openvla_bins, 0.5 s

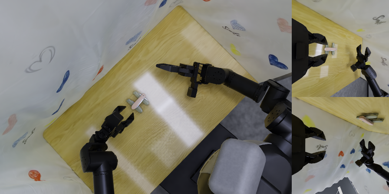R 64 -142 1264, -94 -9 -34, 31 23 -92, 45. L -84 67 1298, 46 -45 77, 76 65 -7, 39. Camera 1412, 0 -11 -99

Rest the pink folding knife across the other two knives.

done
